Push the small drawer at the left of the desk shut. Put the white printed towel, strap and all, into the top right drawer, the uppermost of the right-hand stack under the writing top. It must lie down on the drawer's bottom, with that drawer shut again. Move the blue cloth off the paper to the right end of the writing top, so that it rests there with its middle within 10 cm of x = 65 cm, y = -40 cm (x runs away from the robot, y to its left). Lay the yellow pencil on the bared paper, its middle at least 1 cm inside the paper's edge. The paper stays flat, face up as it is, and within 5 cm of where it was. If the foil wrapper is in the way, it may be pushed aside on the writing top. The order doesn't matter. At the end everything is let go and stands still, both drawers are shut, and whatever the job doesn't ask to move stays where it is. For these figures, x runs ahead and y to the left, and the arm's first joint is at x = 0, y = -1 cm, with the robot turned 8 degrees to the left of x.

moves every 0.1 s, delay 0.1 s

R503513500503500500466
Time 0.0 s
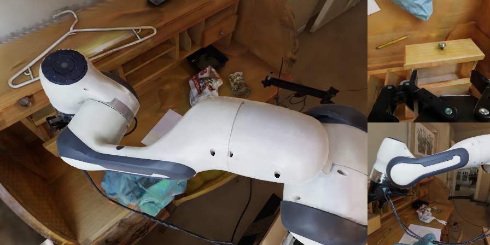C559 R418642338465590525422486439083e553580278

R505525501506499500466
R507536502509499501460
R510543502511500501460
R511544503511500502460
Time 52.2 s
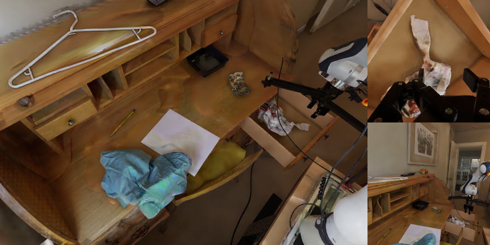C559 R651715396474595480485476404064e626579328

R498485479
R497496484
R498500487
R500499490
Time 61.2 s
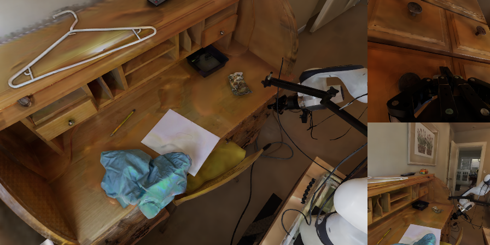C559 R615752429439573531452497412000e653615337

R497503507
R496502506
R495500505
R495499505
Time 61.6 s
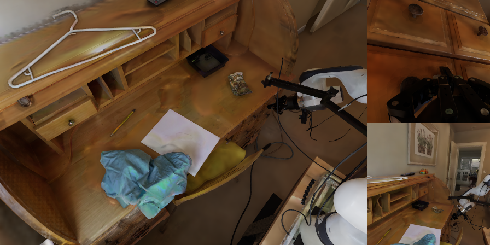C559 R616753429439573531451497413000e653615337

R495500505
R495500505
R495500505
R495500505
R495499505
R495499505
R505493496
R514486487
R521481480
R527472474501497499500
R529464468500494498500
R523449468498489493500
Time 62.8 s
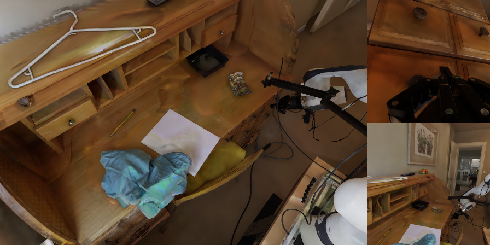C559 R621749429439572533450498414000e654611335

R518438469496484488500
R510427473494481483500
R504421475492480480500
R496421479491480478500
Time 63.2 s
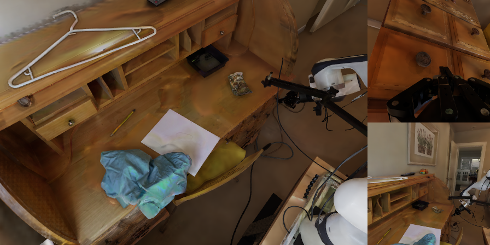C559 R625732429443579525463502407000e649598332

R491423481492480477500
R485429485492481476500
R480433489493482476500
R470435497495483477500
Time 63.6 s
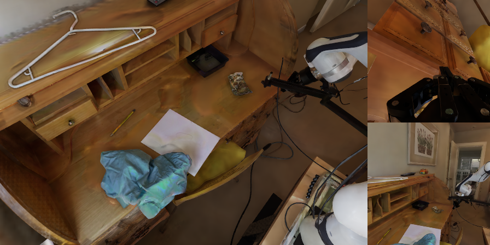C559 R618711431458590511483504402000e634583329

R470439499496483476500
R472445500496484476514
R475450502496485476500
R475454503497485475510
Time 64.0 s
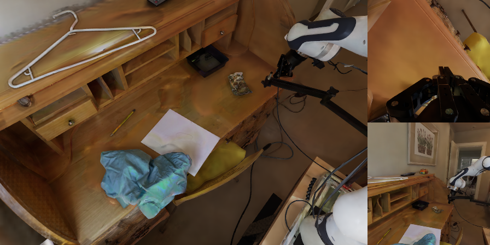C559 R601691435480598504504504400012e618576326

R475457504498486475500
R474460505499486475505
R473462505499487474507
R476468505500488474513
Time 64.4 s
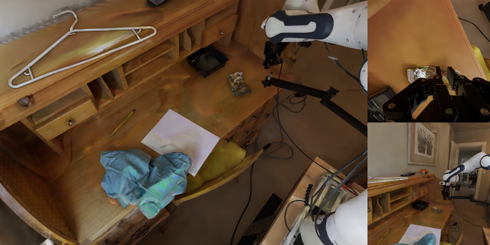C559 R586679438503600503521503402019e608575325

R478474507501488474507
R491486507501492481506
R494495509502492480507
R496500510503492479507
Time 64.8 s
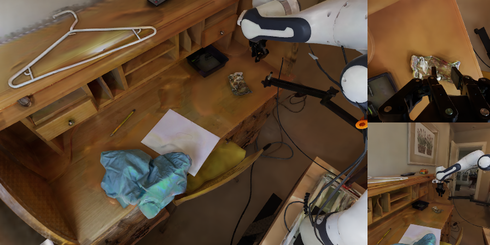C559 R576672439518598507531501405026e599577325

R494504510505490476514
R489507510506489475508
R490513508507489474514
R493517508508490474507
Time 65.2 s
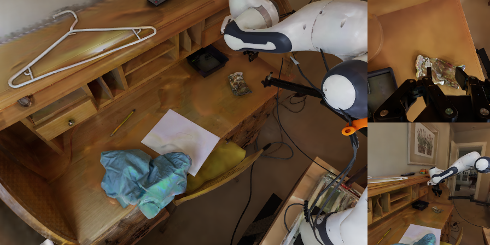C559 R567674442536592517543500410041e591581325

R500523508509491474514
R505528507510493473507
R517532505510497474514
R525536503511501475507
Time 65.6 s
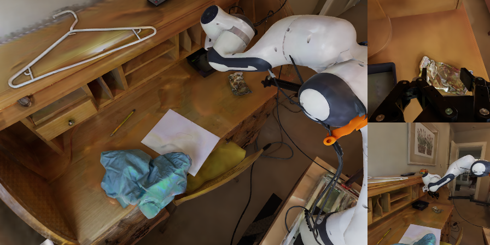C559 R562683442556577531552497414059e581588325

R538535500510507479511
R547533498509510482505
R550527498508512485505
R554523497508513488500
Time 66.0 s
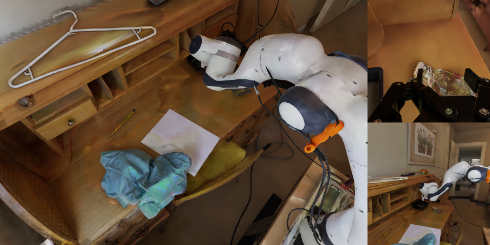C559 R568694440568566532545496411068e575594326

R555521496508515490500
R549515496506513492500e496514505
R542520498505510493500e496518506
R535527500503507494500
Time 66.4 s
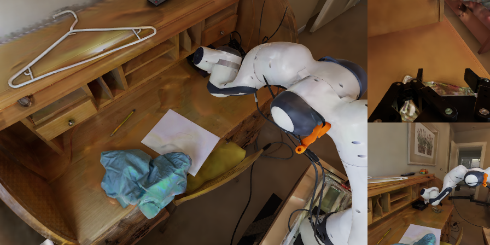C559 R579701439575560528535500406068e574600328

R527535501502505496500
R524540504501504497500
R521536506500503498500
R520530507
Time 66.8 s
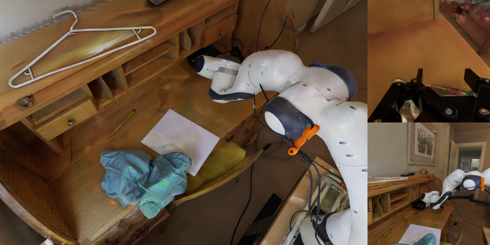C559 R583712438578557527532500405068e572606330

R509519502498499504500
R500511495496496508500
R488507485493493513500
R480507473489491516500
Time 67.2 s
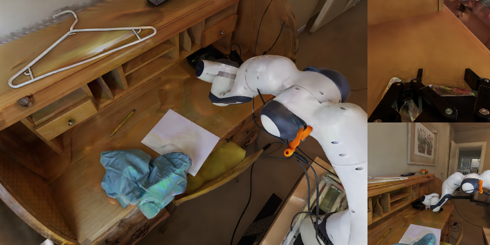C559 R579715440574560530536501407068e572608330

R486506470489492514500
R485505463488492514500
R484505460488492514500
R491503464489493512500
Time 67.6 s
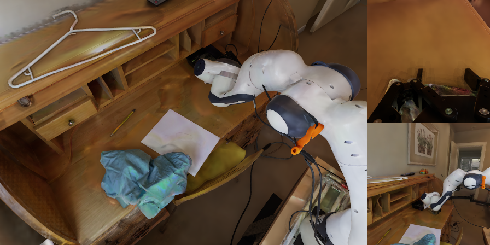C559 R569716436563571532545501411068e573601329

R489502462489493512500
R487502460489493512500
R493501465490494510500
R490500463490494509500
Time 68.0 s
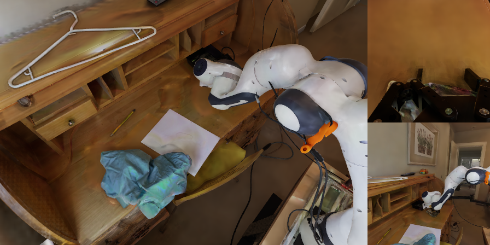C559 R559717429552579532551502414068e575595327

R488500463490494509500
R492499467491495508500
R493499468492496507500
R497499471492497506500
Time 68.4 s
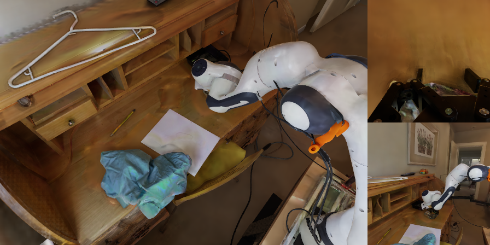C559 R550718422544585530554502416068e576591325

R499499473493497506500
R501499475493497505500
R507498480494497503500
R509499481494498503500
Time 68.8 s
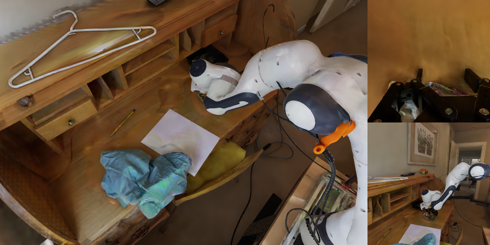C559 R544718418539588529556502417068e576589324

R511498483495498502500
R511498484495498502500
R510498483495498502500
R510498483495498502500
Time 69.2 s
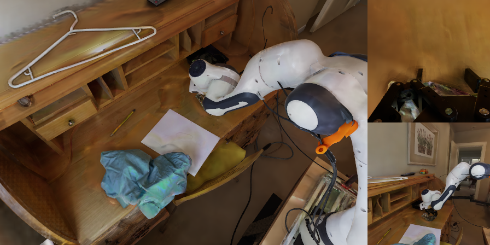C559 R542718416536589528557503418068e577588323

R510498483495498502500
R513498485495498501500
R515498487495498501500
R517498489496499500500
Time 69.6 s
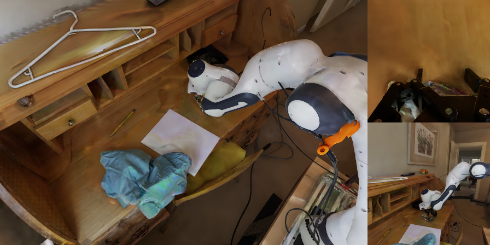C559 R540718414535590527557503418068e577588323

R518498490496499500500e507488496
R519498490496499500500
R519498491496499500500
R518498492497499499500
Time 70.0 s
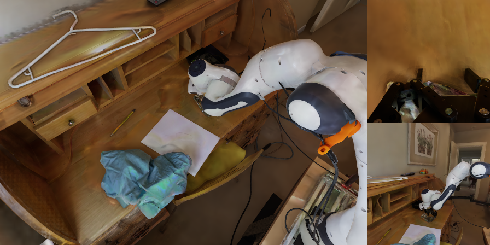C559 R541718414534591526557502418068e577587323

R514499492
R509500494
R504501495
R500501498
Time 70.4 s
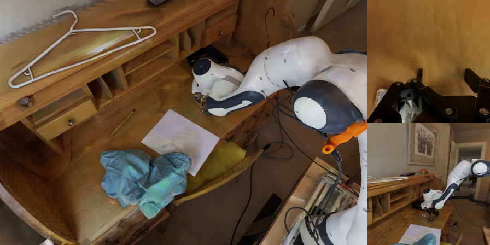C559 R545717412535591524558499418068e579585322

hold
R498501502
R498501502
R498501502
R498501502
R498501502
R498501502
R498501502
R498501502
R499501503
R499501503
R500501503
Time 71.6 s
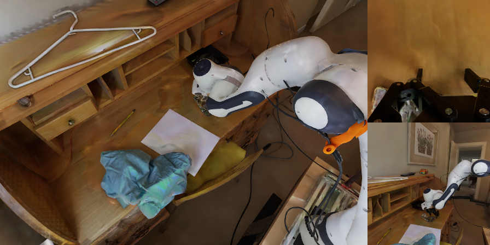C559 R544717411534591524558500419068e579585322

R500502502
R500502501
R500502500
R500502500
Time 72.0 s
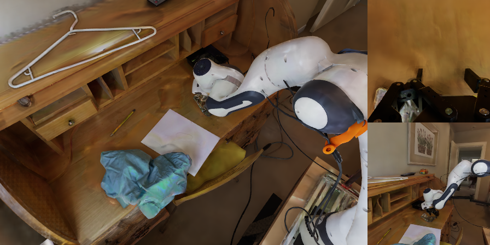C559 R544717412534591524558500418068e579585322

hold
hold
hold
hold
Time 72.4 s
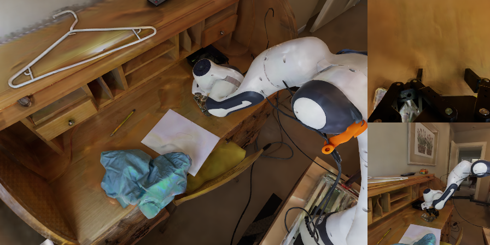C559 R544718412534591524558500419068e579585322

hold
R502476501
R504453503
R506442503
R507439500
R501452487499501501500
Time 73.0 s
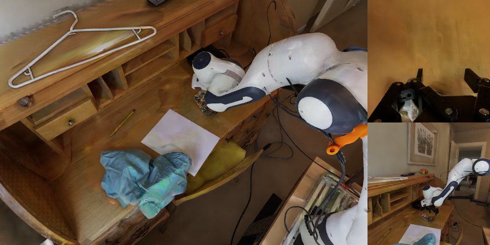C559 R544706415535590525557501418068e580581320

R494468473498503502500
R486479460497504503500
R482483451497506504500
R481482448498507504500
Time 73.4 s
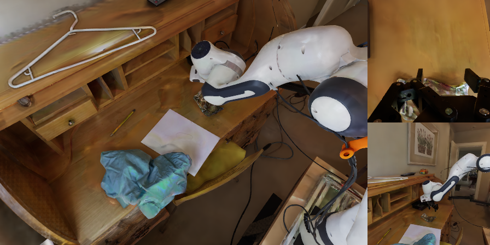C559 R539699410533592522555501417068e581576316

R488483457499507503500
R489482458500507503500
R489481457500508503500
R487480453499509504500
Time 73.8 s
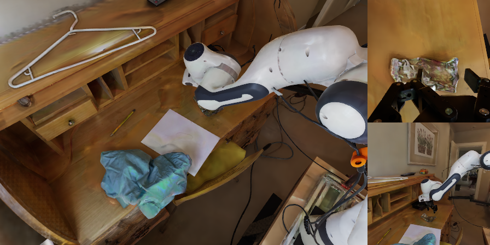C559 R531696400530593520550502414068e581573311

R491482459499508503500
R490481458500508503500
R490481457500508503500
R487481453500509503500
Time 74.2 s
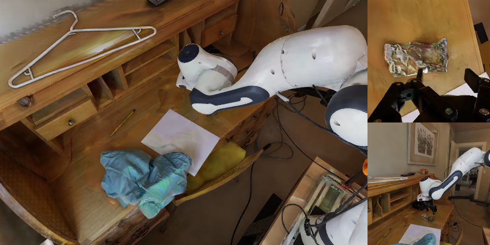C559 R525692390527595517545503411068e581570307

R492483460500507502500
R491482460500507502500
R490482459500508503500
R488481455499509503500
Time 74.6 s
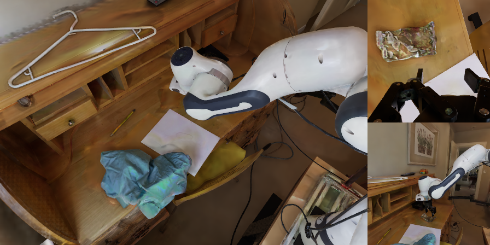C559 R517689379525596513538503408068e581567303

R493483462500508502500
R492482461500508502500
R491482460500508503500
R489481456500509503500
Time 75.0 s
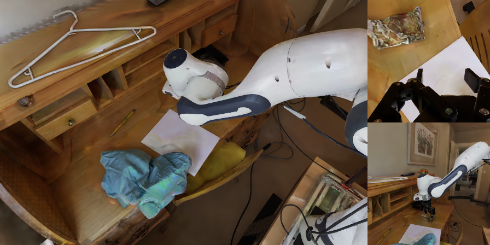C559 R511686370522597511533503406068e581565300

R494483463500507502500
R494482461501507502507
R493482460501508503506
R490481456500509503506
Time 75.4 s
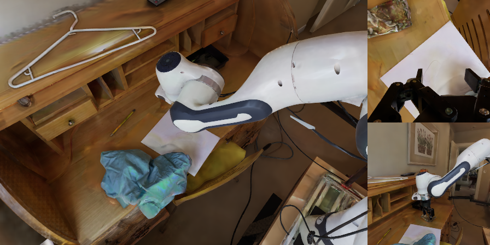C559 R505682360519598509527503404075e581563296

R494484464500508502500
R494483463501508502500
R493483462501508502500
R491482458500509503500
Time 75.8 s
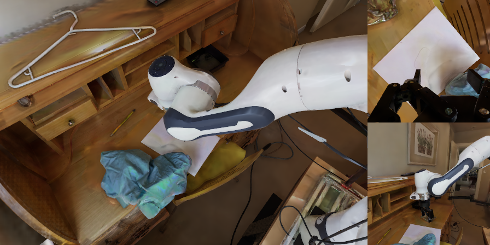C559 R498679350516598506521503402075e581562293

R495484465500507502500
R495484464501508502506
R495484463501508502506
R492483459501509503505
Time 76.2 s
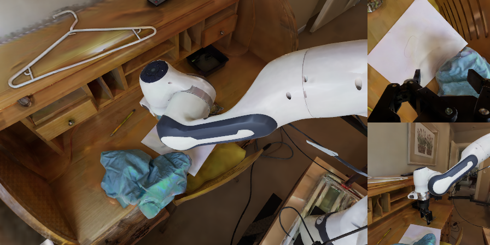C559 R492675340513599504515502401081e582560290

R496485465501507502500
R496484465501508502500
R495484464500508502500
R492483460500509503500
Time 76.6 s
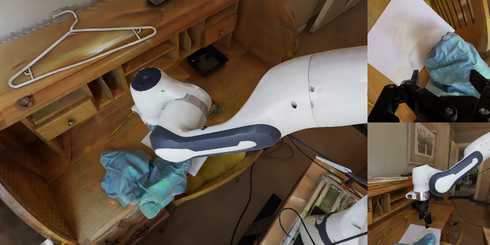C559 R486672330509600503509502400081e582559287

R496485467501508502500
R495485467501508502500
R493484466501508502500
R491484464501509503500
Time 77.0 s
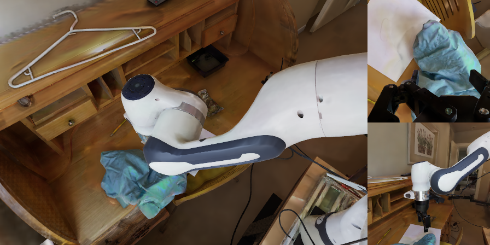C559 R480668318506600501502500400081e582558284

R495486472501507502500
R495486475501507502500
R495487479501506502500
R495488481501506502500
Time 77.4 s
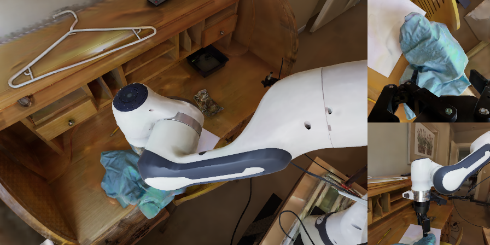C559 R476666310504600500498500400081e582558282

R495489482501506502500
R498490486501505502500
R499491489501505502500
R500491491502504502500
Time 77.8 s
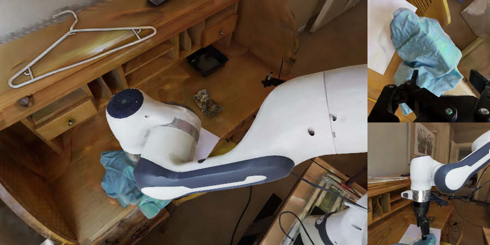C559 R474664306502600499495499400081e582558281

R500492492502504502500
R499492492502504502500
R499492492502504502500
R499492492501504502500
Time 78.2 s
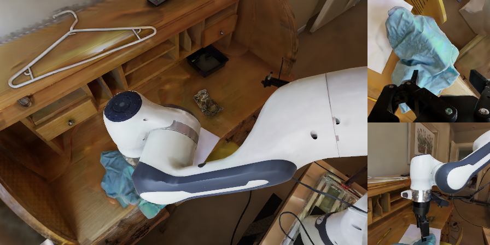C559 R472663303501600499493499400081e582558280

R500493494501503502500
R502494497502503501500
R503494499502502501500
R503495499502502501500
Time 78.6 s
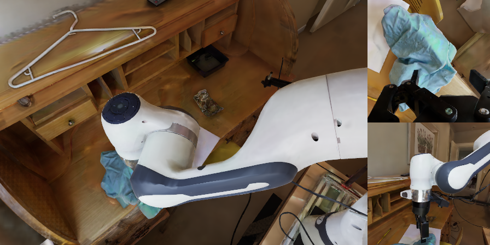C559 R472663302501600498493498400081e582558280

R504495500502502501500
R504495500502502501500
R504495500
R505497501
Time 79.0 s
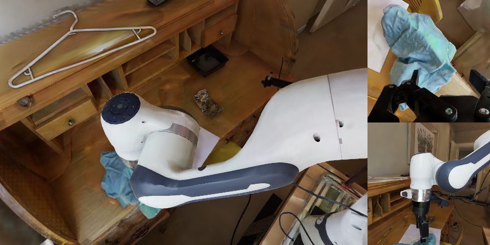C559 R471662302500600499491499400081e583557279

R505500501
R505502502
R504503503
R503502503
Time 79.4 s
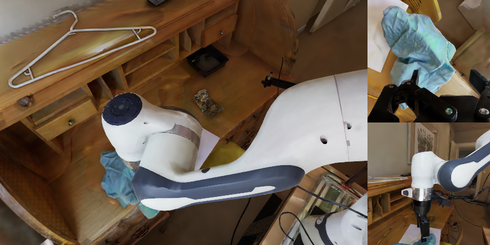C559 R472661301500600499491499400081e584557279

R501501503
hold
hold
hold
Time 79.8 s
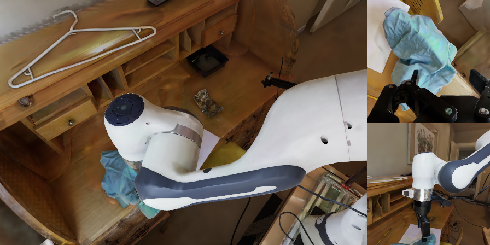C559 R473662302500600500491500400081e584557279

hold
R499515500
R499530500
R499541499
R498551499
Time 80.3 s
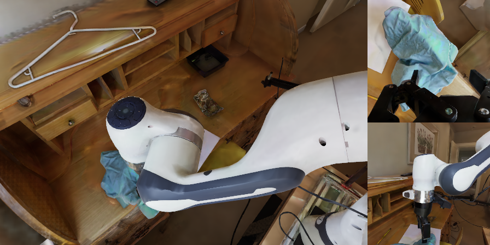C559 R473666302499600501491501400081e583557280

R496555499499501499500
R495551500
R495550501
R495551501
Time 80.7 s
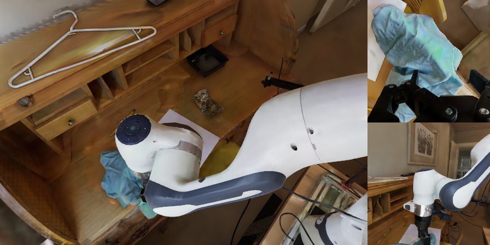C559 R474680302500600500491500400081e578560283

R495547502
R495544502
R495536501
R495529501
